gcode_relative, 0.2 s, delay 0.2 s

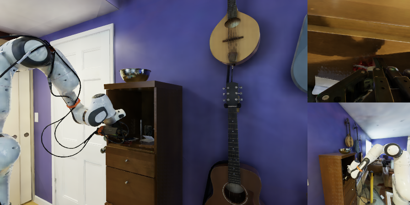R 630 24 241, 58 4 -82, -17 98 -7, 2. Camera -151 -720 494, 84 55 -1, 55 -84 0

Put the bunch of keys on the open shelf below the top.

G91 G1 X-0.5 Y0.0 Z0.6 A0.0 B0.0 C-0.2 S35.3
